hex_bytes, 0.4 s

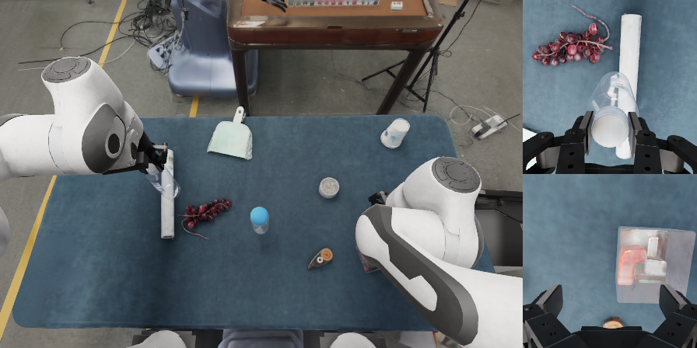R 287 723 182, 0 100 0, 31 0 -95, 85. L -299 628 320, 0 100 0, -99 0 -15, 30. Camera 870, -3 90 43, 100 3 0

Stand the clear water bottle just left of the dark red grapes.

78A5708D781A7FE6F20029E6A3F7FA800800800FFC
